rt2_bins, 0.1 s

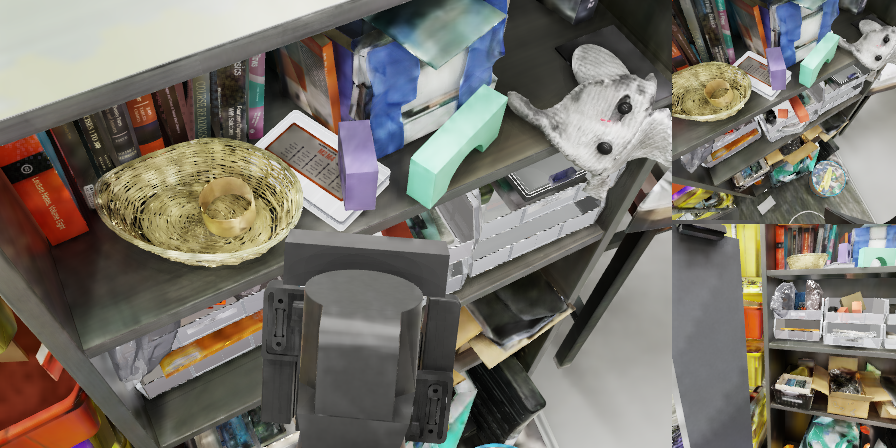R 340 7 606, 75 2 -66, 2 -100 -1, 74. Camera 146 0 1134, 53 6 -85, 11 -99 0

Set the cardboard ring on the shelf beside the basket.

0 135 133 122 128 127 129 19
